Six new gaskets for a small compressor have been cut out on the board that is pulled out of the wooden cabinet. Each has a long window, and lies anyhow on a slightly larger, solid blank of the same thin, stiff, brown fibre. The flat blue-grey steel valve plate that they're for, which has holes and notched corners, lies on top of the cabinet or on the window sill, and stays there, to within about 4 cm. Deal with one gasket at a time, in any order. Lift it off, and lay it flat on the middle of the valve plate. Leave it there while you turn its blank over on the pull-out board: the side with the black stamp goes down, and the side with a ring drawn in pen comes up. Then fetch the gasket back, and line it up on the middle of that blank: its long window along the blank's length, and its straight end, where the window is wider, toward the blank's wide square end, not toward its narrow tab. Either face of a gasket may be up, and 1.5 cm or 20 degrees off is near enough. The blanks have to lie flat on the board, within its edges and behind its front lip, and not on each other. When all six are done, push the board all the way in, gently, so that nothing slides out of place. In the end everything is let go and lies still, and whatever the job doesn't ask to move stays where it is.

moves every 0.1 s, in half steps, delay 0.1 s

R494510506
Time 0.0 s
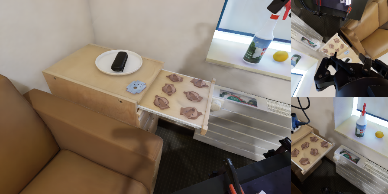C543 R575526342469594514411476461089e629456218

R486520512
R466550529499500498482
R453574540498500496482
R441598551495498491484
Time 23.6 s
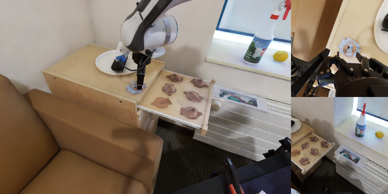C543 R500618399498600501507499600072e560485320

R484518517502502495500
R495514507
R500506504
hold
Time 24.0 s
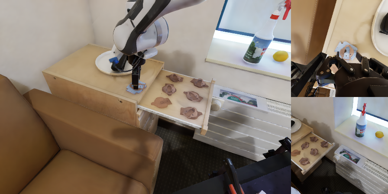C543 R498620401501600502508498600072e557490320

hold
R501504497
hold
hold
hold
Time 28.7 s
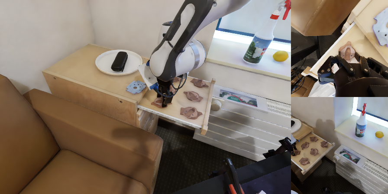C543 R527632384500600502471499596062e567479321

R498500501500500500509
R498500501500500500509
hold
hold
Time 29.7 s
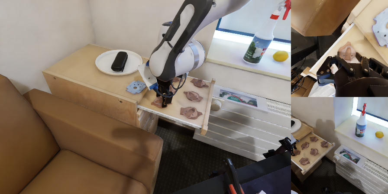C543 R527630385500600502471498596070e568478321

R516464521498462501500
R527480538498446501500
R527490547500432500500
R524500550498426501500
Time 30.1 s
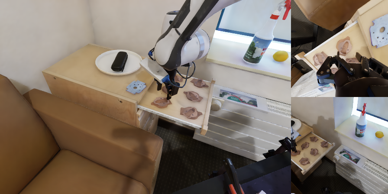C543 R530625390500600501441499581070e573475323

R524504550498426501500
R525506552498426501500
R524506550498428501500
R521508543498442501500
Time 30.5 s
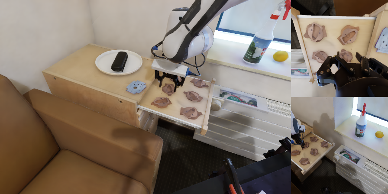C543 R536625401499600500407499536070e581479329

R518508538498452501500
R510514524500472500500
R507516517500490500500
R502510508
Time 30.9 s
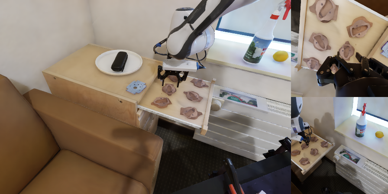C543 R540628408498600499400498508070e586484334

R502504504
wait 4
R500508500
R500516500500498500500
R500520500
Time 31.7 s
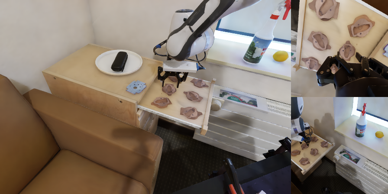C543 R540629408498600499400499507070e586485335

R499518503
R499514503
R499512503
R498510501
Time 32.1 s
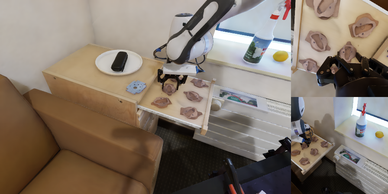C543 R540633408498600499400498507070e586488335

R499506503
R499502503500500500474
R499502503500500500474
R498502501500500500477
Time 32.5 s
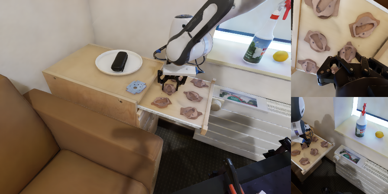C543 R540633409498600499400498507065e585488336

R500506500500500500483
R500504500500500500483
R500504500500500500483
R500504500
R500504500
R500504500
R500504500
R500490500
R500476500
R480444497500488500490
R463420490498476501490
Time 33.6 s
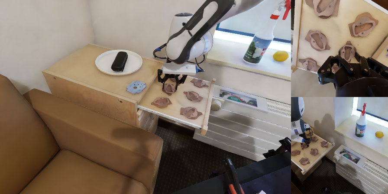C543 R539630409498600500400498505062e585487335

R422424480497460499490
R397444475499446498490
R374466476500440500490
R375470478498440501490
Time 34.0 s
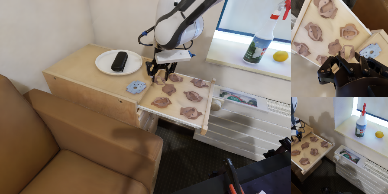C543 R517616404499600499406498465062e581483331

R397486484498450501490
R409502487500458500490
R442526492500474500490e462540502
R467538497499488498490
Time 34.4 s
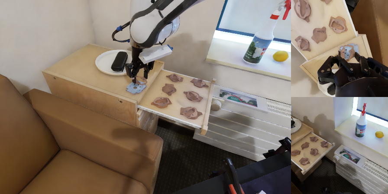C543 R500615400499600498420498440062e575488331

R493532504
R496522502
R499512503
R496510502
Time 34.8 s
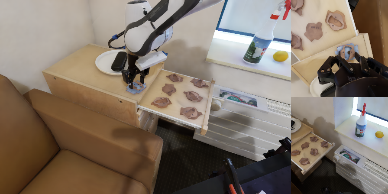C543 R498622400500600497423498437062e571494332

R496504502501500502514
R497496504501500502509
R499494503500500500509
R500496500
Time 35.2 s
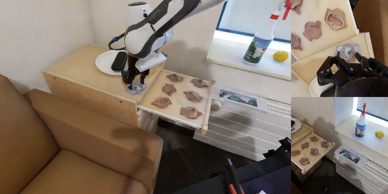C543 R497623401499600498423498437072e571495332

R499496498
R497496499
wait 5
R510490502
R517480502500502500500
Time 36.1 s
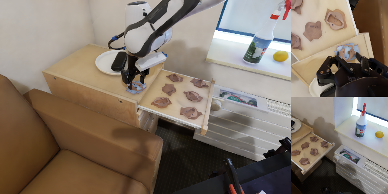C543 R497622401499600498423498437070e572493332

R548478509500518500515
R570484513500532500515
R601494519503550501512
R612498520503564501500
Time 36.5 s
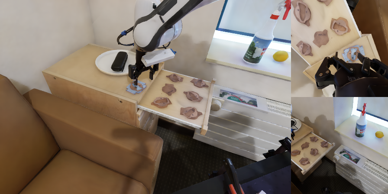C543 R511618404499600498410498457086e577487332

R619506519502568499500
R614514519500566500500
R588534517501552502500
R565548511503540501500
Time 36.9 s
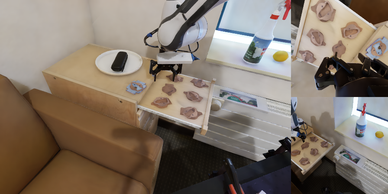C543 R533620408499600498400499499085e583482332

R530546505502522499500e489522508
R511536503502506499500
R500514504
R503504505
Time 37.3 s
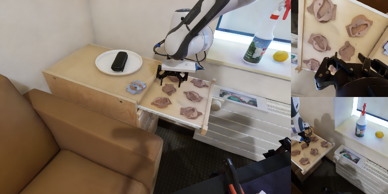C543 R540628408499600499401499513085e583485333

R502500504
hold
hold
hold
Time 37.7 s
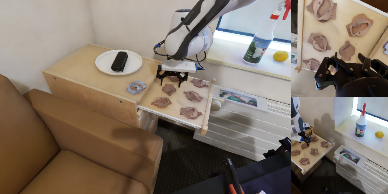C543 R540628409498600499401499513085e583485333

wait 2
R500512500
R500524500
R501528502
R500522504
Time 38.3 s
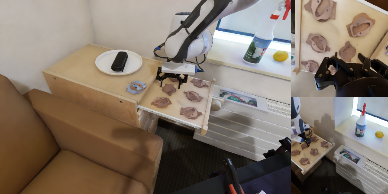C543 R540632408498600499401498513085e583487334

R499512503
R498510501
R500508500
R501504502
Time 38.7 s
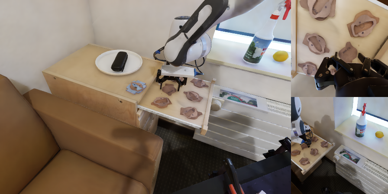C543 R540635408498600499401498513085e583489335

R501500502500502500471
R499498503500502500471
R501500502500500500473
R506506499499500498483
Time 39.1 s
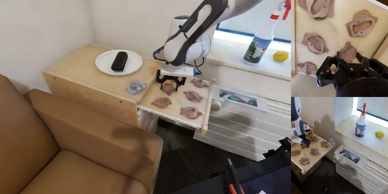C543 R539634409498600500401498514073e582489335

R506506499499500498484
R506506499499500498484
R506506499
R506506499
R506506499
R506506499
R506502499499510498490
R506496499499518498490
R504486500499540498490
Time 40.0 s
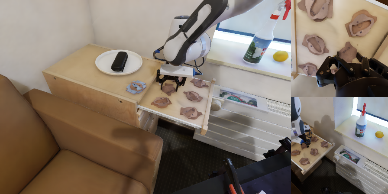C543 R539634409498600499402498520073e582488334

R502478499497558499490
R498476496495570503490
R498484496491578505490
R503498496488576511490
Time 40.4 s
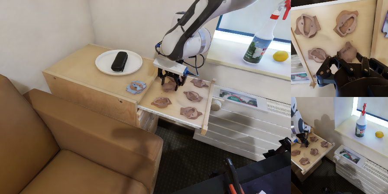C543 R539630409496600498421498561073e581487333

R499504498486570516490
R497510499483554527490
R498514501482540534490
R497510504480520544490
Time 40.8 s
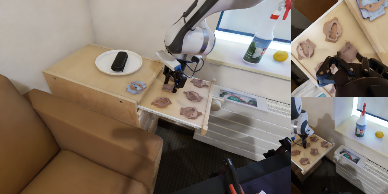C543 R540632408476597491461499592073e589489336

R496506502482506548490
R497506499481500549490
R500504500481500546490
R500504500481500546490
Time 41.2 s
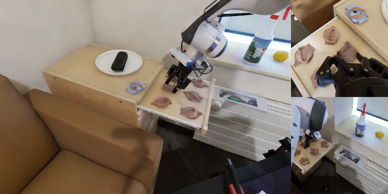C543 R539631408445581479464500593073e607498342

R500504500482500548490
R500504500482500543490e542578512
R501504502484500538490e526576507
R501504502492498523490
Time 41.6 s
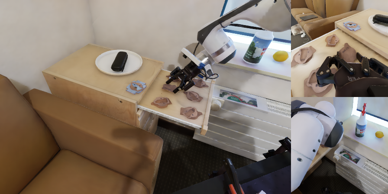C543 R539630408422555470465500594073e618511345

R501506502496500514490
R499500503506498506490
R498496501513494507490
R496484500530484514490
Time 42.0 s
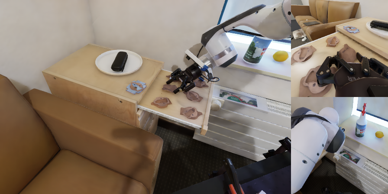C543 R539631409419550470462495592073e620515345

R491470496544476520490
R494462497558472524490
R492460493566468526490
R492464493568466525490
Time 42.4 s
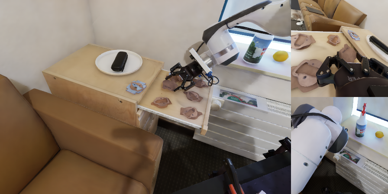C543 R537624408417549472448452571073e625512344

R492468493569466524490
R490474494569466524490
R490476494569466524490
R491484496571466523490
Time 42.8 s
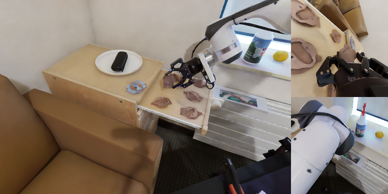C543 R535619407415547475448417520073e631510342

R490490498571468523490e528506492
R489496497570468522490e524512494
R490500498570466522490
R488500499572468521490
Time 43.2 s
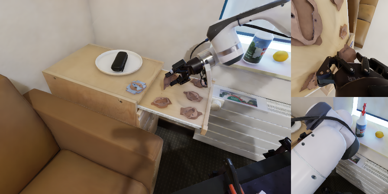C543 R533618407414546478464415461073e637513340

R491504500572468521490
R490504498573468518490
R488502502572468516490
R488504502572470516490
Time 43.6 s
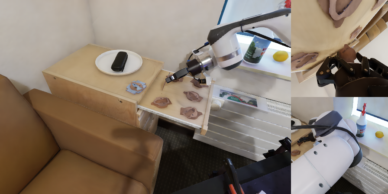C543 R531619407413546482490448415073e643520338

R489506501572470516490
R494506501561474513490e511520494
R492502502550480510490e504508498
R497502504531488506490
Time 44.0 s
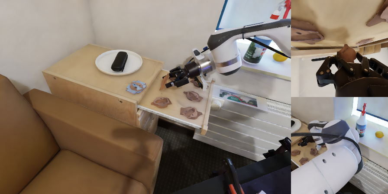C543 R530621407412545486512492401073e646526336

R505506502514494504490
R519512501505498502490
R527514504e500494500
R527518504501500493490e490476507
